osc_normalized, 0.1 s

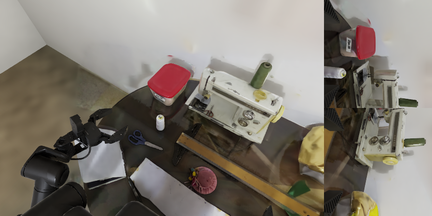R 371 -339 212, 92 26 -28, 28 -96 1, 108. L 375 334 213, 93 -27 -24, -28 -96 -1, 108. Camera 123 -20 899, 46 28 -84, 50 -86 -1

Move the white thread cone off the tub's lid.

[0.000, 0.000, 0.000, 0.000, 0.000, 0.000, -1.00, 0.043, -0.036, -0.040, 0.022, 0.040, -0.063, -0.74]
